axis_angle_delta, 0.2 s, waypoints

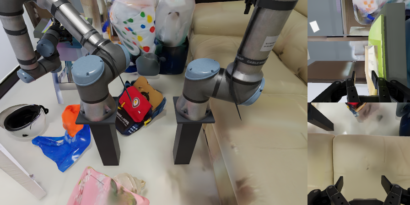R 376 -524 301, 0 0 -100, 100 1 0, 88. L 593 528 185, 100 7 6, 6 1 -100, 42. Camera -554 -7 589, 73 -3 -69, -3 -100 2

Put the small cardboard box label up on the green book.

right position: 0.0 0.0 0.0; rotation: 0.07 -0.16 -0.99 0.1; gripper: 8.8
left position: -0.9 -0.1 0.8; rotation: 0.30 -0.92 -0.25 0.2; gripper: 6.2
